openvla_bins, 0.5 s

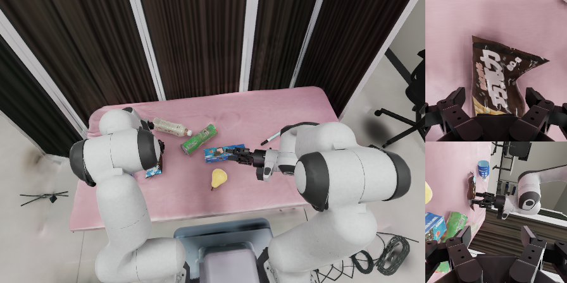R 69 56 1076, -95 -11 30, -23 -41 -88, 70. L -304 62 1295, 17 55 82, 99 -12 -12, 85. Camera 1135, -3 -56 -83

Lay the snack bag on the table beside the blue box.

128 128 128 128 128 128 210 131 138 130 128 128 128 254
